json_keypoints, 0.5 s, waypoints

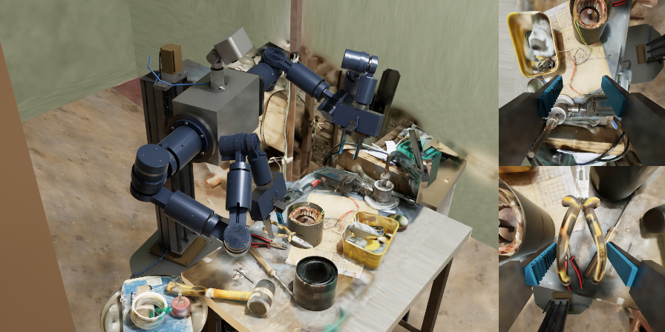R 391 -206 124, 26 1 -96, -4 -100 -2, 61. L 497 138 240, -6 -34 -94, -99 17 0, 51. Base. Head 5 58. Camera 946 -1456 1295, -38 73 -56, 89 46 0
{"right": {"points": [359.2, -207.0, 240.2, 392.5, -165.6, 125.2, 389.2, -246.2, 123.6]}, "left": {"points": [503.4, 179.6, 352.3, 461.7, 144.4, 239.8, 531.4, 132.5, 239.8]}, "base": [0.0, 0.0, 0.000], "head": [0.086, 1.012]}

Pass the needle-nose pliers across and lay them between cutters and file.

{"right": {"points": [356.8, -216.7, 237.3, 392.1, -201.7, 121.9, 386.0, -240.3, 121.6]}, "left": {"points": [503.4, 179.4, 352.3, 461.7, 144.2, 239.8, 531.3, 132.2, 239.9]}, "base": [-0.1, 0.0, 0.000], "head": [0.083, 1.009]}
